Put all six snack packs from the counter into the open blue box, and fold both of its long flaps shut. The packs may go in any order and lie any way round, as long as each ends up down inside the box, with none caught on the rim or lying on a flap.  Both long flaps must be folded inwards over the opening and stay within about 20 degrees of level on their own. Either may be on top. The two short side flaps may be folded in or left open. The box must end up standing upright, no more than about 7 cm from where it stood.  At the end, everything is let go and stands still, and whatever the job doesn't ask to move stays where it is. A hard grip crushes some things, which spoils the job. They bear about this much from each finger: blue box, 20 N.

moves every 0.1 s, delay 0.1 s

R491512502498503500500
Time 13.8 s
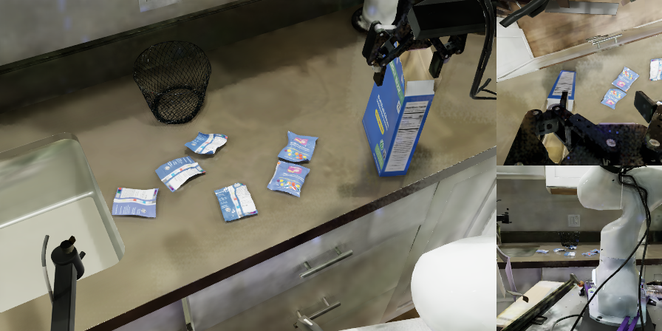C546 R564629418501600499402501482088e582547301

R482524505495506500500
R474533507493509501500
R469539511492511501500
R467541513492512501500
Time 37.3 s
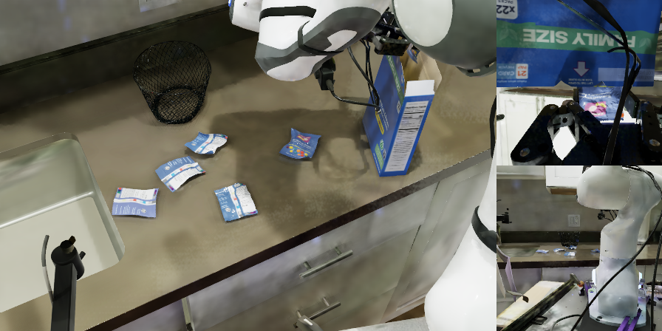C546 R580635460595528512488501599062e558552361

hold
hold
hold
hold
R500499499500499500526
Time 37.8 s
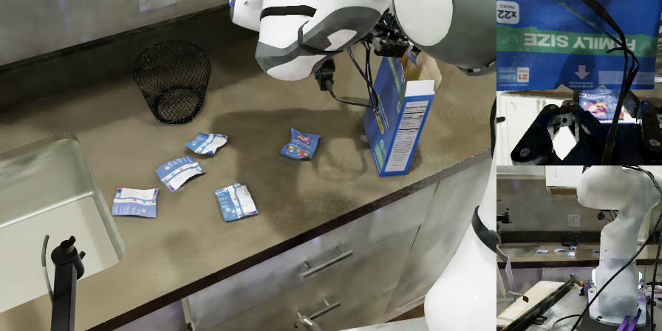C546 R580635460595529511488501599062e558552361

R500499499500499500526
R500499499500499500526
R500499499500499500520
R500499499500499500511
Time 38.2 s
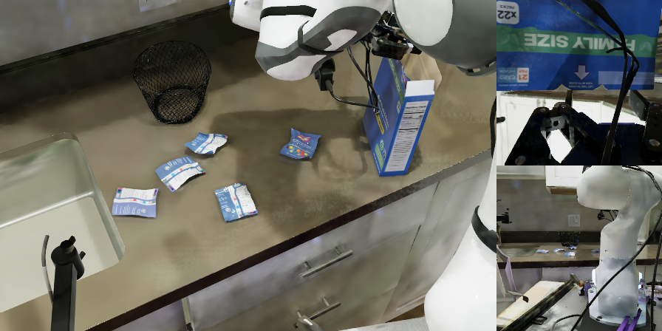C546 R580635460595529511488501599082e558552361

hold
hold
hold
hold
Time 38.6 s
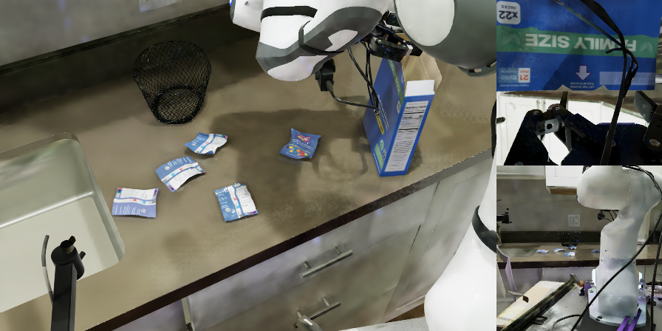C546 R580635459595530512488501599088e559552361

hold
hold
hold
R487493498500500503500
R474488494499500508500
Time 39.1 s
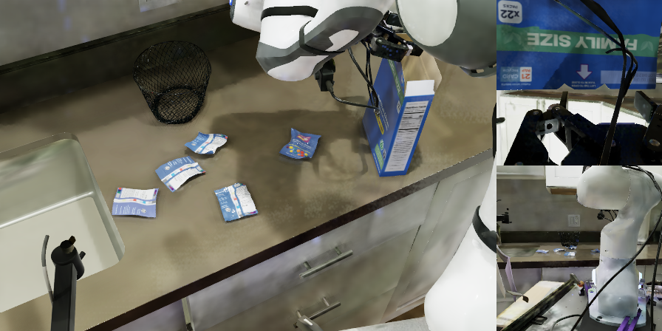C546 R580635459595530512487500599088e559551360

R461492489499501512500
R454498485498502516500
R451504484497501517500
R465505490496501512500
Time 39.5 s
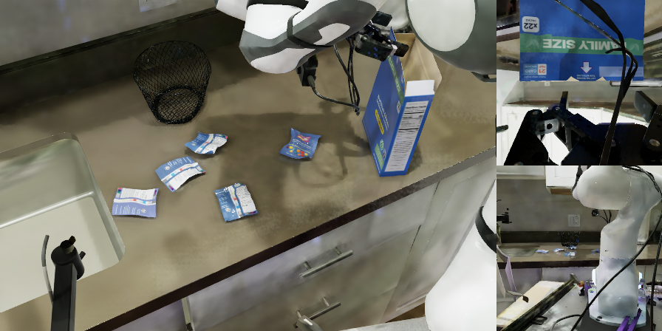C546 R568634455590542513487497599088e559550356

R466510490496501512500
R465516490495502513500
R459520488495502515500
R467515491496501512500
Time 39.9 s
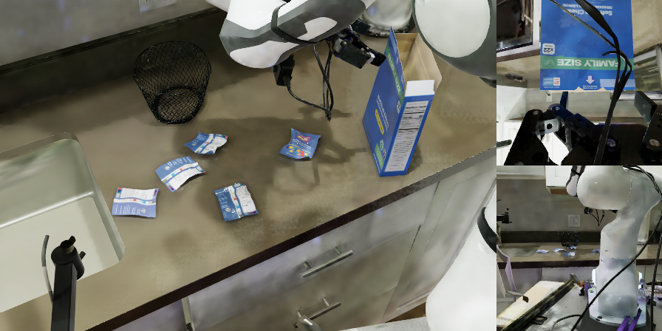C546 R559638452584553512488497599088e559549354

R465515490496501512500
R463517488497502513500
R459521486497502515500
R467515489497502512500
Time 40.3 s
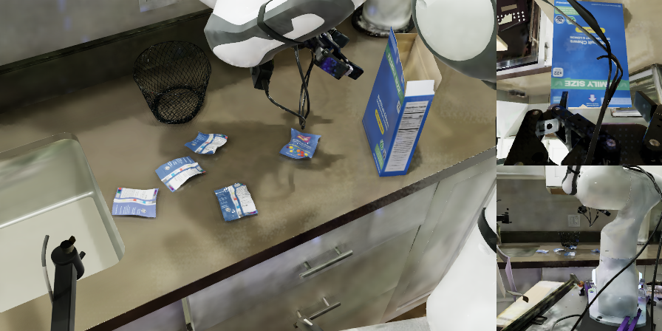C546 R550642449578562511487498599088e559549354

R466516489498502512500
R464519487498503513500
R459522485498503515500
R468517487498503511500
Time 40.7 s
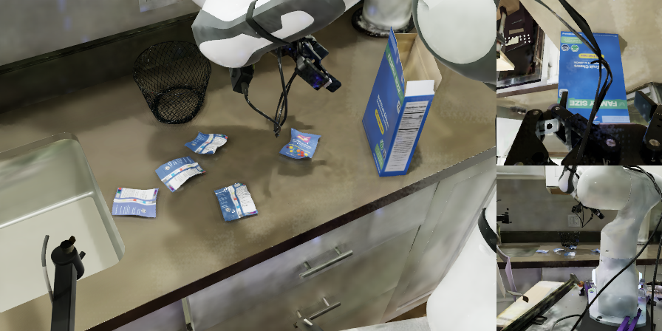C546 R540647446570571510487498599088e559549353

R467518486498503512500
R465521485498503513500
R460525483498503515500
R470520486498503511500
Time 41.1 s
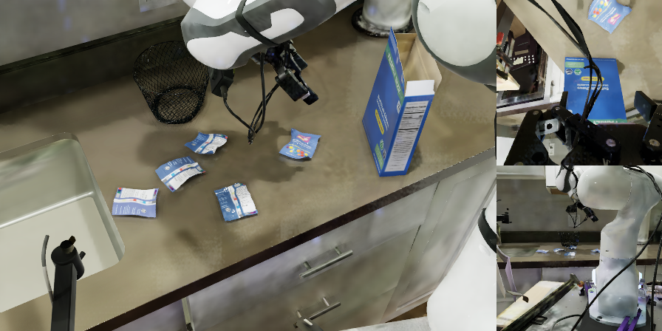C546 R530652443560580509488498599088e558549353

R469520485498503511500
R466521484498503512500
R460524482497503515500
R469519485497503511500
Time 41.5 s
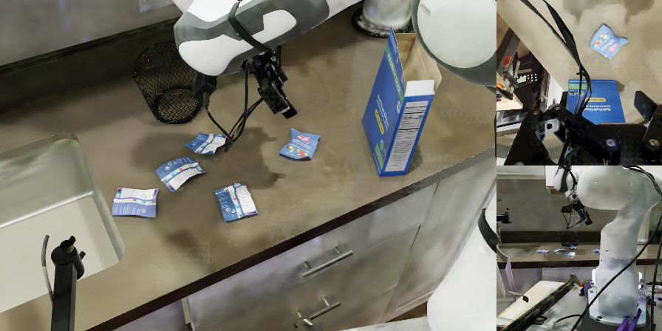C546 R520658439550586508489497599088e558549352

R468520484497503511500
R465521484498504512500
R459525483497504515500
R468520486498503511500
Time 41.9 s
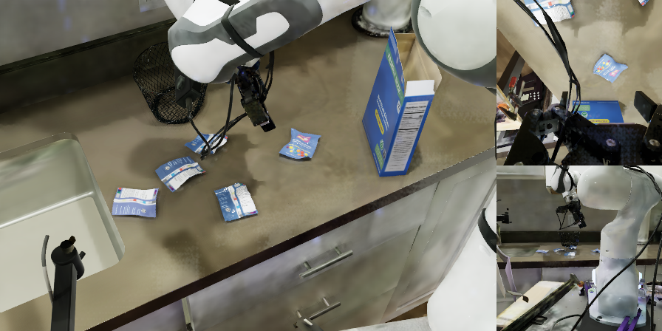C546 R509663435537593507490497599088e557549352

R467521486497503511500
R464522485497503512500
R458525483497504515500
R467522486497503511500
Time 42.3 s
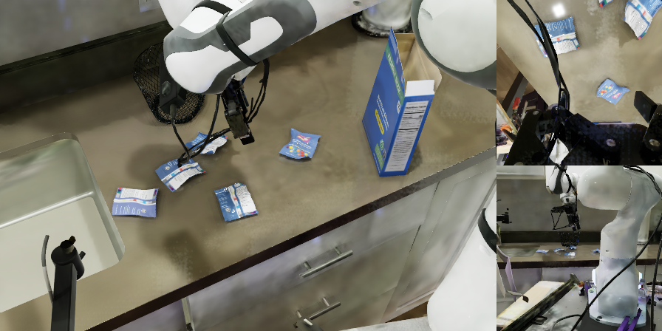C546 R500667432526596506491496600088e557549352

R466522486497503511500
R462523486496503512500
R456525485496504514500
R465522488496503511500
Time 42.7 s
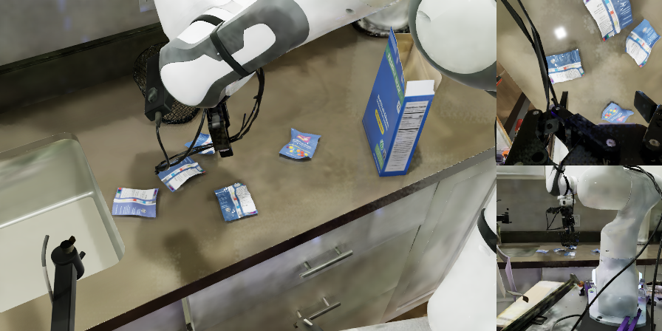C546 R490672428514599505493496600088e556549352

R465522487496502511500
R462523487496502512500
R456524485496502514500
R465521488496501511500
